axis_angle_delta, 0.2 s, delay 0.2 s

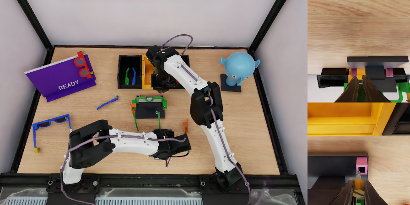R 405 -52 87, 3 2 -100, 3 -100 -2, 12. L 210 -44 62, 70 3 -71, -4 100 1, 6. Camera -164 -6 964, 50 -1 -87, 0 -100 1

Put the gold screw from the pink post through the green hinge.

right position: -0.7 -0.5 7.0; rotation: 0.51 -0.86 -0.01 2.9; gripper: 0.0
left position: 0.0 0.0 0.0; rotation: 0.28 -0.94 0.19 0.1; gripper: 0.0
